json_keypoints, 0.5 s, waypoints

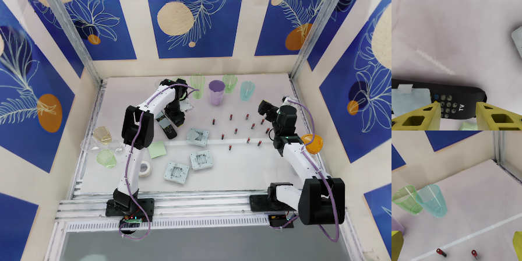R 367 -337 205, 93 -17 -34, -27 -92 -29, 93. L 395 117 64, -3 2 -100, -77 -63 1, 29. Camera -203 24 971, 52 -1 -86, -3 -100 -1
{"right": {"points": [255.9, -317.1, 245.8, 382.3, -285.0, 221.6, 351.9, -388.9, 189.2]}, "left": {"points": [399.5, 114.3, 183.9, 376.4, 101.3, 64.3, 414.5, 132.4, 63.7]}}

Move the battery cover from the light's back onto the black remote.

{"right": {"points": [255.8, -317.1, 245.7, 382.3, -285.0, 221.6, 351.9, -388.9, 189.2]}, "left": {"points": [324.9, 53.9, 191.5, 305.6, 38.5, 71.4, 342.5, 72.8, 71.6]}}
